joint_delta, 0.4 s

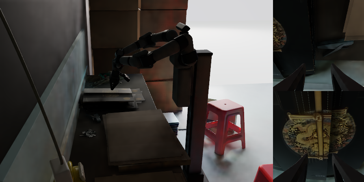R joints -61 60 -65 -91 -68 -50 -32, 461 -271 166, 25 1 -97, 0 100 1, 38. L joints -69 9 -71 -82 -40 -22 -73, 466 -105 205, 26 0 -97, -1 100 0, 39. Camera 485 1799 872, -10 -93 -34, -99 10 0

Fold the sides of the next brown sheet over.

R476494496485536498464501 L481547499461517490502501
